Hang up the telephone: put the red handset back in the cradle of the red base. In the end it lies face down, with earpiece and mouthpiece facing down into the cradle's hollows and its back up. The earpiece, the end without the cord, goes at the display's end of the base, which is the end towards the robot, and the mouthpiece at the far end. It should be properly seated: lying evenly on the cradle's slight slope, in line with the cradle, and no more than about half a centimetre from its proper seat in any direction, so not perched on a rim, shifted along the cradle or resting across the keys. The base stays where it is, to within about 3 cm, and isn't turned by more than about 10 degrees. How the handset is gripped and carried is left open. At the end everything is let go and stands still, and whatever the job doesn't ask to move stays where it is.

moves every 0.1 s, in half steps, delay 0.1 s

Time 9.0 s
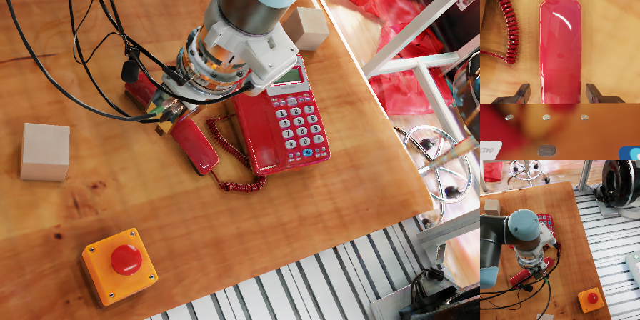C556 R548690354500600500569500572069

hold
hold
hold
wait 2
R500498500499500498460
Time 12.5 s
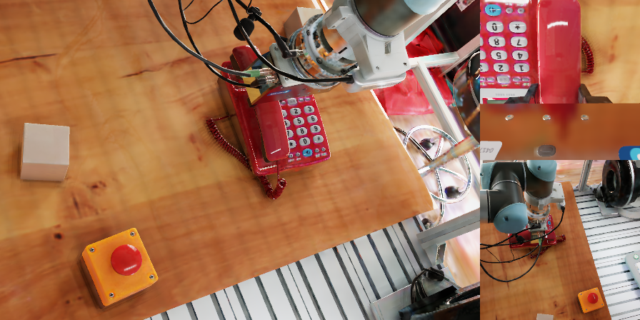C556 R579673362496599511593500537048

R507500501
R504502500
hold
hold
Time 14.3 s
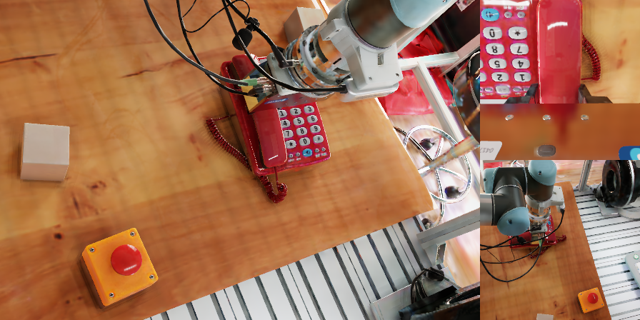C556 R580679362496599511593500536048

R497512504
R497508504
R499506503
R498504501
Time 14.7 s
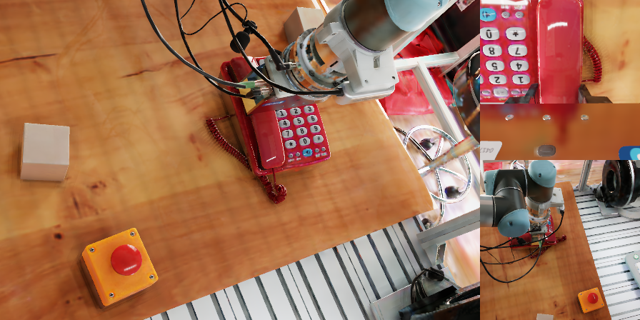C556 R580680362496599511593500536048

hold
R498502501503500501521
R498502501503500501521
R498500501501500502520
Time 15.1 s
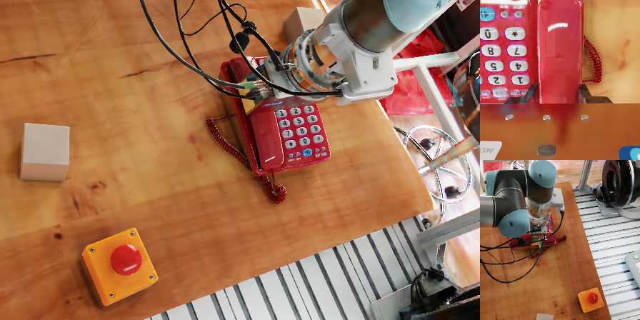C556 R580681362496599512593500536056

hold
R502496499
hold
hold
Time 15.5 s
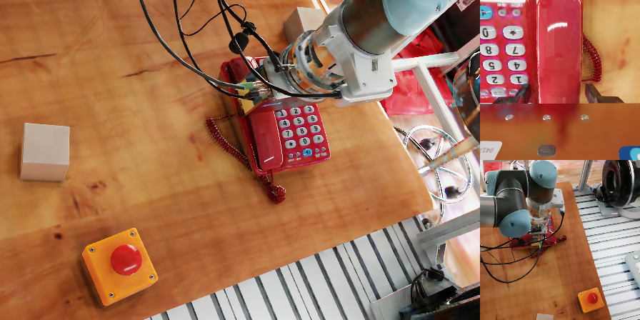C556 R580681362495599512593500536068

R501482497
R500466496
R495426494
R487390491
R471364492
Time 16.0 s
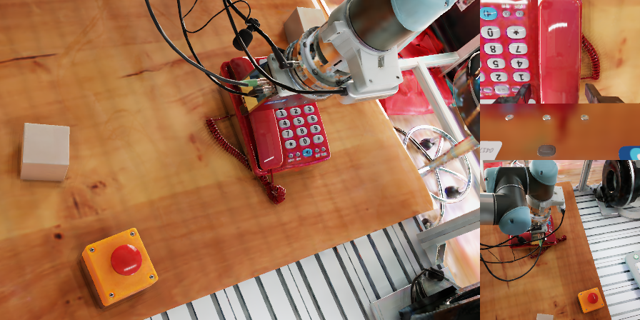C556 R580677362495599512593500536068

R457350495
R453368500
R452388502
R463424503
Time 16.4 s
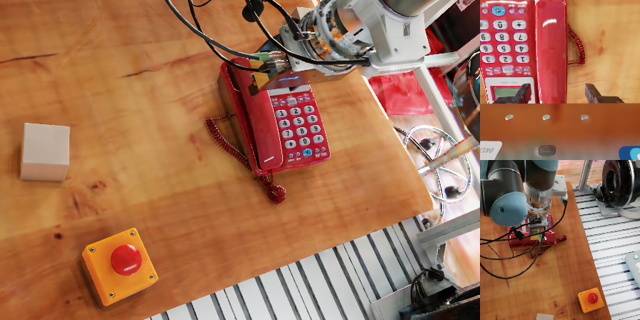C556 R575659361495599512593500536068

R476452501
R487474500
R493486499
R496494500
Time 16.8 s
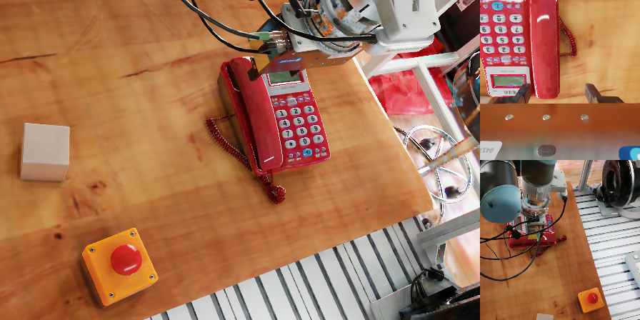C556 R573654361495599512593500536068

R498496501
hold
hold
hold
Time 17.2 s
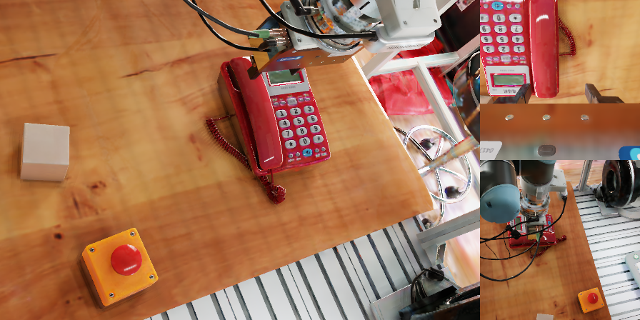C556 R572653361495599512593500536068

hold
hold
hold
hold
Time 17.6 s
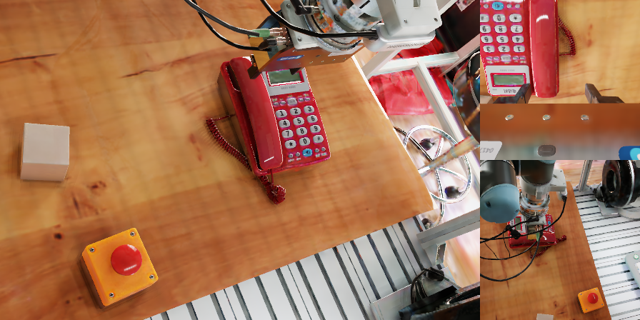C556 R572653361495599511593500536068

hold
hold
hold
hold
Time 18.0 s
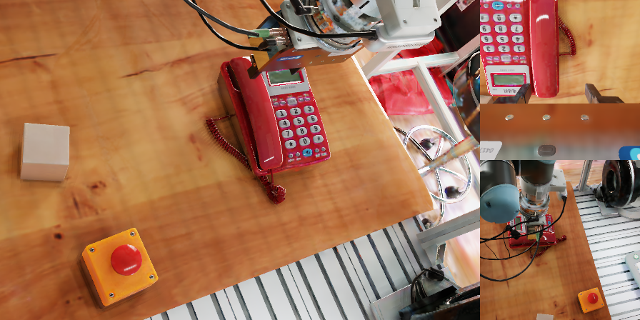C556 R572653361495599512593500536068

hold
hold
hold
hold
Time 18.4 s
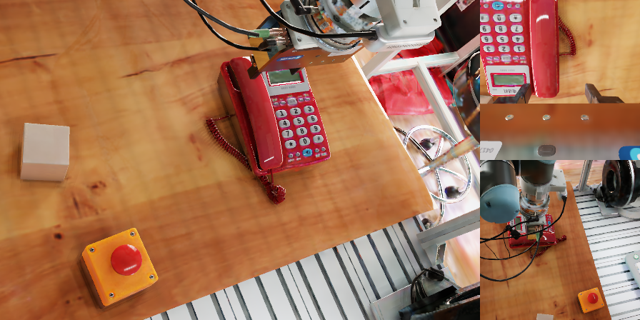C556 R572653361495599512593500536068

done
